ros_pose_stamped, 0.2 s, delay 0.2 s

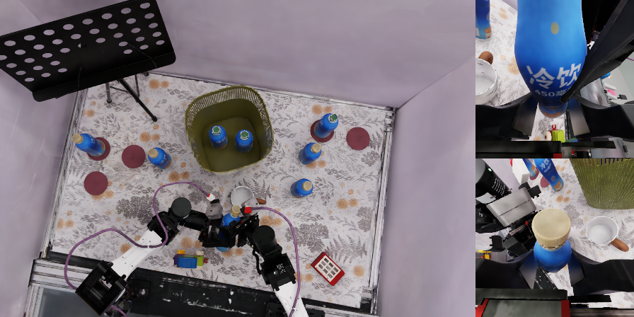R 280 -36 214, 45 74 -49, 57 -67 -48, 53. L 241 -37 164, -12 -98 -17, -82 0 58, 52. Camera 300 -60 1547, 14 2 -99, 16 -99 0
right_pose: {position: {x: 0.2805, y: -0.0362, z: 0.2143}, orientation: {x: -0.843, y: -0.189, z: -0.348, w: 0.363}}
right_gripper: {position: 0.0528}
left_pose: {position: {x: 0.2405, y: -0.0369, z: 0.1639}, orientation: {x: 0.656, y: -0.390, z: 0.258, w: 0.592}}
left_gripper: {position: 0.0515}

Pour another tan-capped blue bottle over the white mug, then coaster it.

right_pose: {position: {x: 0.2900, y: -0.0406, z: 0.1961}, orientation: {x: -0.881, y: -0.023, z: -0.079, w: 0.465}}
right_gripper: {position: 0.0128}
left_pose: {position: {x: 0.2266, y: -0.0313, z: 0.1799}, orientation: {x: 0.739, y: -0.213, z: -0.004, w: 0.639}}
left_gripper: {position: 0.0111}
